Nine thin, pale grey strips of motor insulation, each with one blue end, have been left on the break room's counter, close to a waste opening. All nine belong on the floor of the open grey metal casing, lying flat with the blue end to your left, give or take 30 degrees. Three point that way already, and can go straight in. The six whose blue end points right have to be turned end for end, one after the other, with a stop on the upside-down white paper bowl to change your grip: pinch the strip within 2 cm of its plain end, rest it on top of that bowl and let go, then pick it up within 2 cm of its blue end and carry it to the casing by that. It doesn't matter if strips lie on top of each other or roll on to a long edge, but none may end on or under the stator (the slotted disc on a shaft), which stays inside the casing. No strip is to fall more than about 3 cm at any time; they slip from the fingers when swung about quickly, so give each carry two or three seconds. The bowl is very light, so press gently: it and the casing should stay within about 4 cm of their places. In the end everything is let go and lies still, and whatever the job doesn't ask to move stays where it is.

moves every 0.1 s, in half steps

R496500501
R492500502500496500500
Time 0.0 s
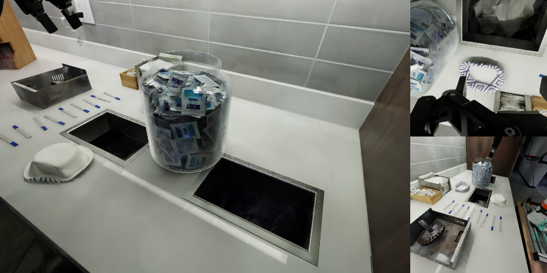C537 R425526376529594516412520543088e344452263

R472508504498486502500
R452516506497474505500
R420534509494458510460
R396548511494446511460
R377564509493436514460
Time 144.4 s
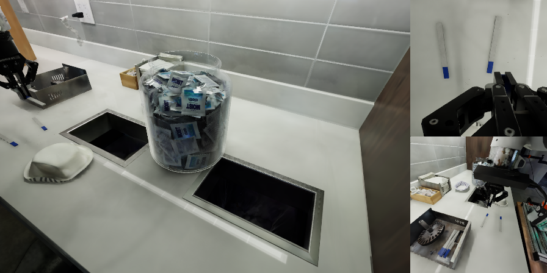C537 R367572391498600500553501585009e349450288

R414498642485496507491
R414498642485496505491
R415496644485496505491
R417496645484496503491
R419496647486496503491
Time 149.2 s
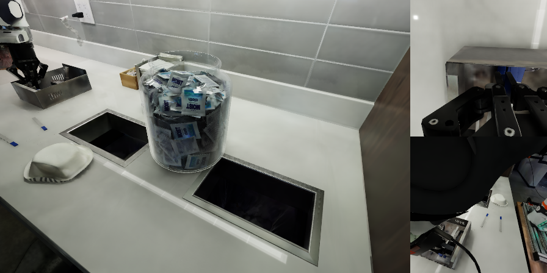C537 R333592441495599486547515587009e365478343

R494524520
R496518519
R496516519
R494514520
R494514520
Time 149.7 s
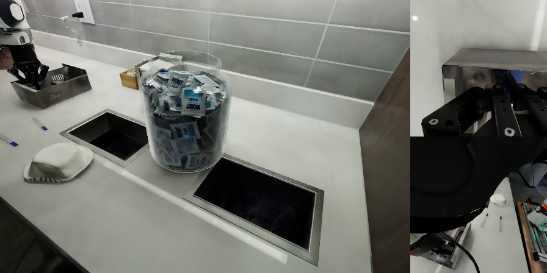C537 R333593442495599487547514587009e366479344

R495514515503500503514
R496510511502502502509
R498504509500502502509
R500498508
R499474506
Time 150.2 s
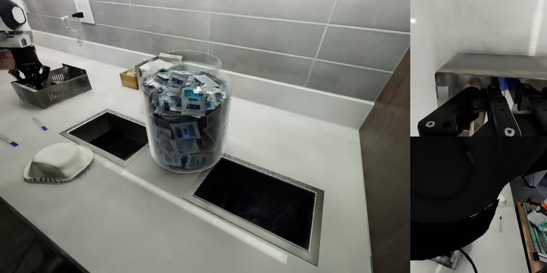C537 R332594443494599488547513587018e366479344

R499452504
R500404500
R498362492
R496336482
R495330477
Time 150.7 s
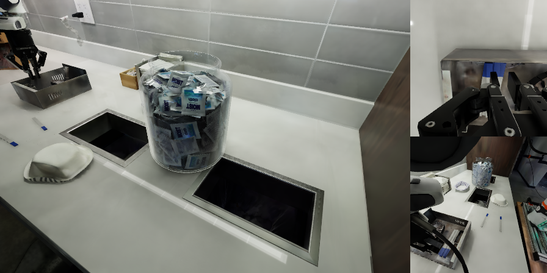C537 R333578447494599491548511587018e365476341

R501368459494498501500
R508412445494496501500
R526456412496494501500
R542482382498494500500
R562492345502478500510
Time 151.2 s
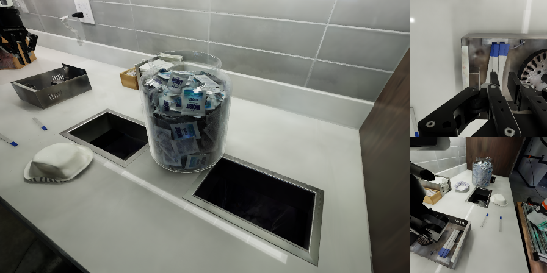C537 R336565440496600491547510588019e363467332

R576492322508464498510
R581490308510432498508
R565490338507440496500
R561492341509424496500
R542496376507438496500
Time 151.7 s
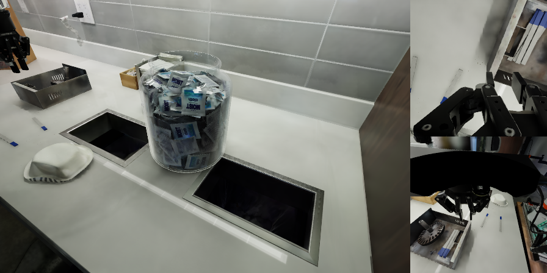C537 R348564418499600495513505599028e359454310

R542500382508420498500
R535500406506434499500
R538500404506416501500
R533500419504430501500
R529500428503406503500
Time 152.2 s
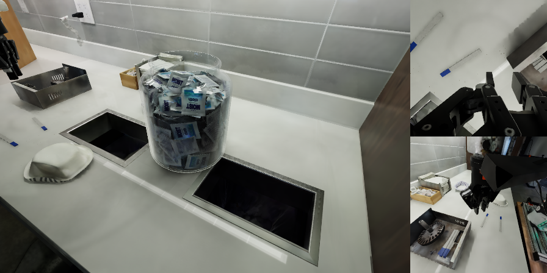C537 R354564405501600498466502594028e353450296

R523500438503390503500
R514500450503406503500
R506500460503394503500
R501502469500378502500
R498504474500360502500
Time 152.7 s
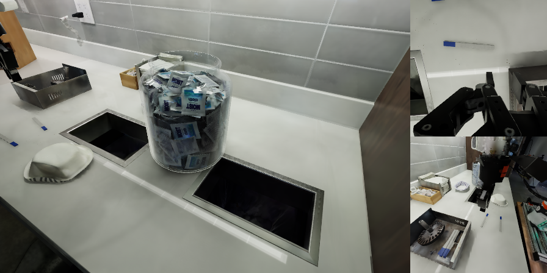C537 R356564401501600499418501557028e352449291

R499506476500352502500
R501526477500348502500
R502544479500346502500
R502576479500352500500
R502602483498362500500
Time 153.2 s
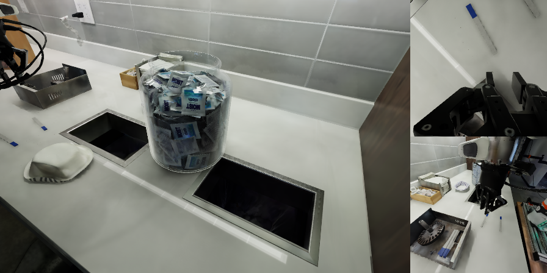C537 R356569399500600501409501458028e354449292

R503608485498392500500
R503602487498420500500
R506574489498452500500
R506546490498474500500
R506522490500486498500
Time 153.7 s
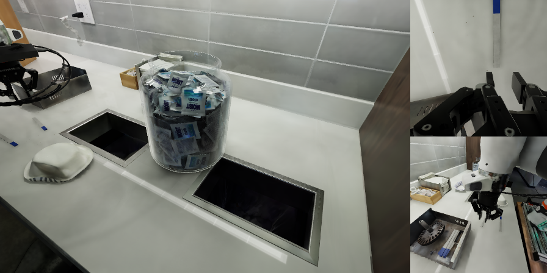C537 R356583399499600499433499426028e357451301

R506508490500490498500
R504502491502494498500
R504502491
R506502490
R506502489
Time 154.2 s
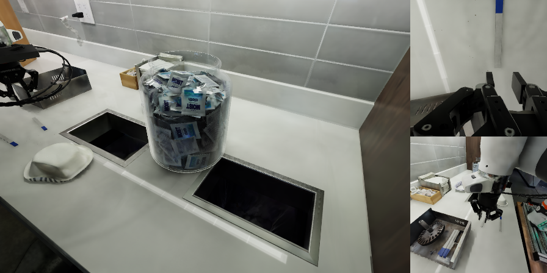C537 R356584399500600500435500424028e357451302

R506502489
R504500491
R503498493
R501494496
R500494498
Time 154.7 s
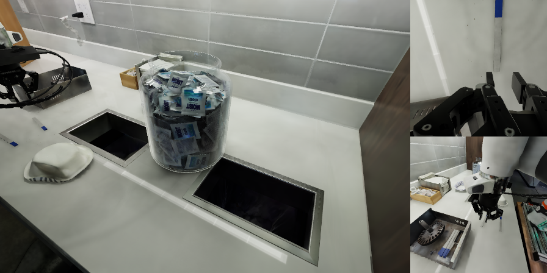C537 R356585398500600500435500424028e357451301

R500496500
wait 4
R500506500498498500500
R498510498
R498530498
R498550498498496502500
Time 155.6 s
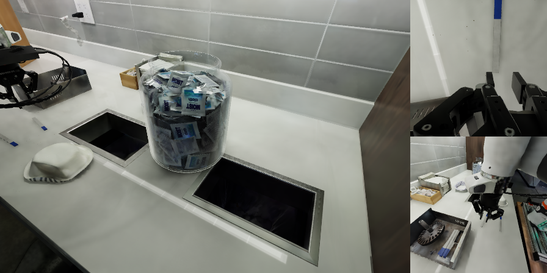C537 R356585397501600500436501423028e357451301

R497566503
R497576505
R498566509
R498554511
R498538511
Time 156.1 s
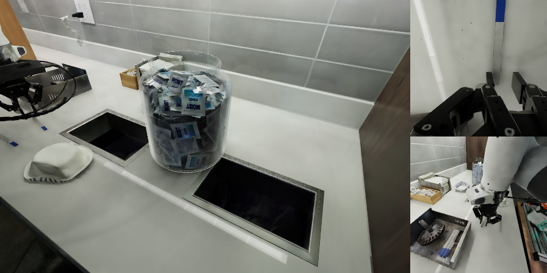C537 R356595396500600500438500422028e359453307

R498526511
R498520511
R498518511
R498516511
R498516511
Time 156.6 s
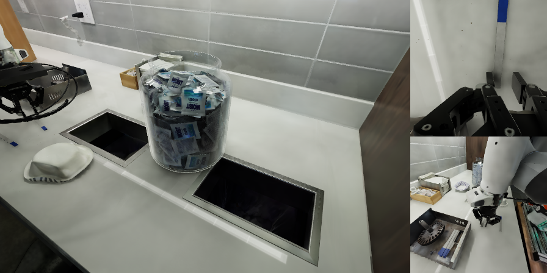C537 R356596396500600500438500421028e359453309

R496514511
R496514511
R496512511
R496512511
R498510511
R498508511
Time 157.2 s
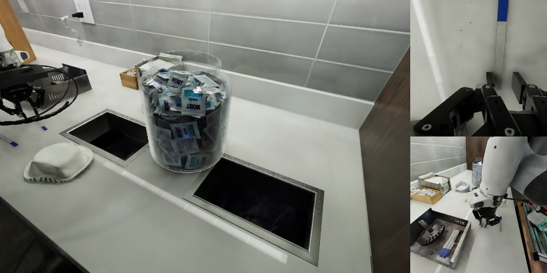C537 R356598396500600500437500422028e360454310

R498504509
R500500500
hold
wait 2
R500500500500500500472
R500500500500500500472
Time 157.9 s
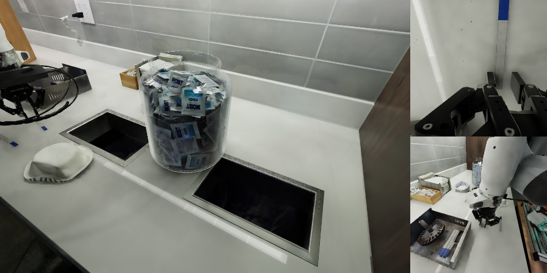C537 R356598397500600500437500422021e360454310

R500500498500500500474
R499500496500500500484
R499498496500500500491
R499496496500500500491
R499480496500500500491
R499464496
R499432496500506500491
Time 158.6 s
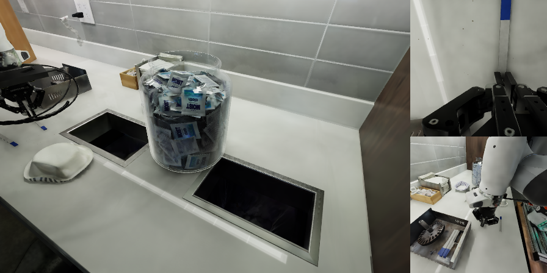C537 R356597397500600500437500423009e360454309

R499402494498512500491
R498386490498534500491
R495380489498554500491
R492402483498582500491
R490426482497602503491
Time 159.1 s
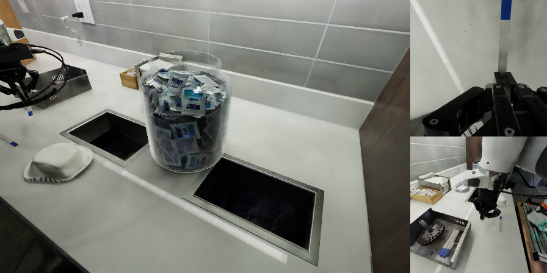C537 R357582399501600501416501445009e357451300

R489454480497616503491
R490472482497622503491
R492482481497626503491
R494486481497626503491
R501486475497626503491
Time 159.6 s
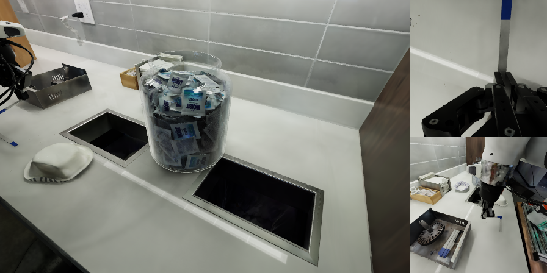C537 R356579399501600502402500521009e355450296

R507486468497628503491
R528486443497628503491
R546486418497628503491
R571486384497628503491
R589484362496628501491
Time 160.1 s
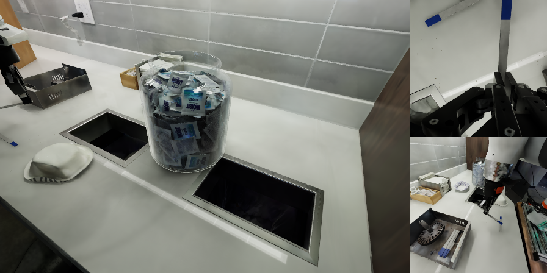C537 R364579391499600501449499586009e353449291

R601482345498628500491
R606482338498630500491
R610482337500626500491
R609484343500622500491
R611486353500604500491
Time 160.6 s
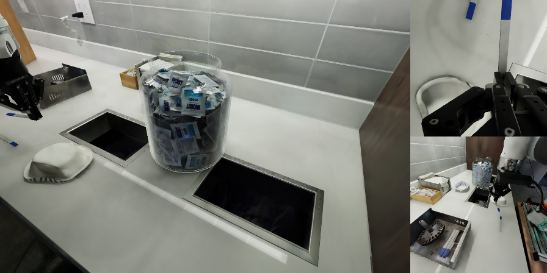C537 R387578367500600501526499597009e345450276

R613488363498588500491
R608502376498560502491
R604514387498538502491
R582532408498520502491
R564548429498508500491
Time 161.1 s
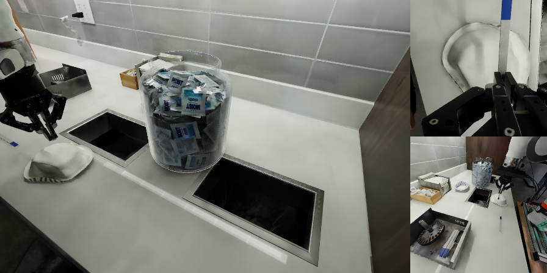C537 R408580348500600501558499582009e341451273

R537548455
R519546473
R507536484
R504526489498494502491
R504516489
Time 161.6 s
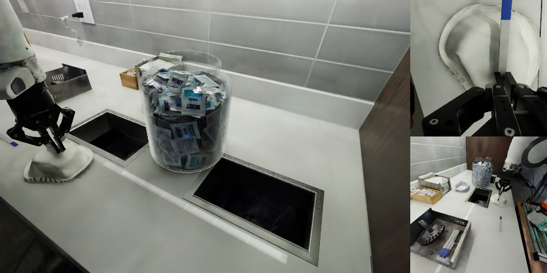C537 R412586345500600500559500581009e345450277

R504510489
R504506489
R504504489
R504504489
R502504491
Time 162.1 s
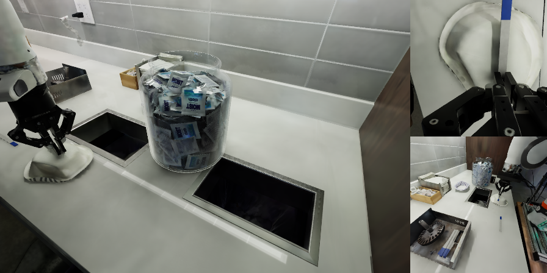C537 R412587344500600500558500582009e346449277

R500504492
R499504496
hold
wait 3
R498504500
R498510500
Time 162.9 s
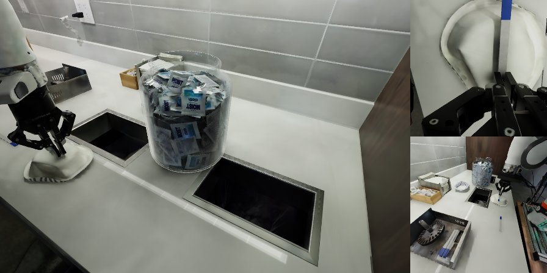C537 R412587344500600500557500582009e346449278

R498508500
R498506500
R498504502500500500532
R500502502500500500532
R500500502500500500531
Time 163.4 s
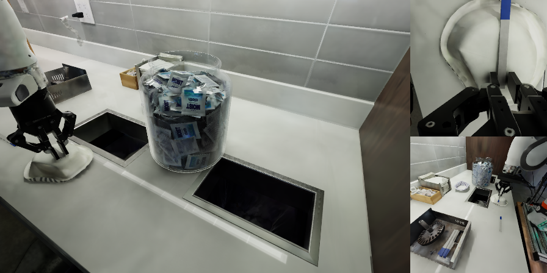C537 R412588343500600500557500582023e347449278

R498500502500500500522
R497490505500500500513
R493482506500500500505
R475468518
R458456532
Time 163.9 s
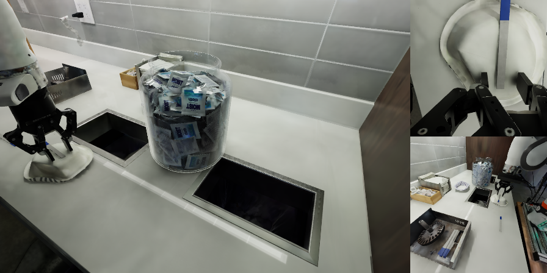C537 R412588344500600500556500583040e346449278

R431454548
R410456559
R408466555
R415474549498506502500
R435480533498506502500
